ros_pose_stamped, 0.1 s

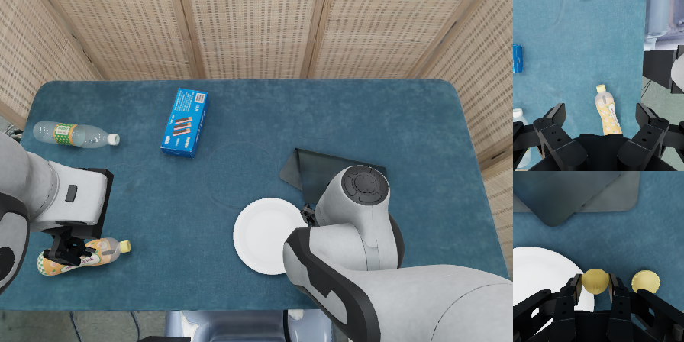R 369 -189 77, -4 0 -100, -51 -86 2, 32. L 327 253 300, -1 1 -100, -100 0 1, 85. Camera 230 -31 847, 35 1 -94, 3 -100 0
right_pose: {position: {x: 0.3689, y: -0.1891, z: 0.0767}, orientation: {x: 0.965, y: -0.262, z: -0.017, w: 0.006}}
right_gripper: {position: 0.0324}
left_pose: {position: {x: 0.3271, y: 0.2535, z: 0.3001}, orientation: {x: 0.705, y: -0.709, z: -0.009, w: 0.000}}
left_gripper: {position: 0.0849}

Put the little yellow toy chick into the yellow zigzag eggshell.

right_pose: {position: {x: 0.3439, y: -0.2166, z: 0.0792}, orientation: {x: 0.968, y: -0.253, z: -0.001, w: 0.000}}
right_gripper: {position: 0.0002}
